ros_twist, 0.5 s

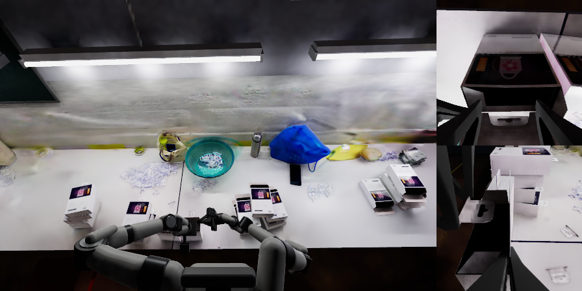R 337 115 174, -2 98 -22, 100 2 -1, 2. L 282 164 202, 21 1 -98, -2 100 1, 50. Camera -90 -18 1289, 65 2 -76, 0 -100 -3

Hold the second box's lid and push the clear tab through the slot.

right_twist: {linear: {x: 0.001, y: 0.003, z: -0.008}, angular: {x: 0.01, y: 0.00, z: 0.01}}
right_gripper: {position: 0.000}
left_twist: {linear: {x: 0.000, y: 0.000, z: 0.000}, angular: {x: 0.00, y: 0.00, z: 0.00}}
left_gripper: {position: 0.040}
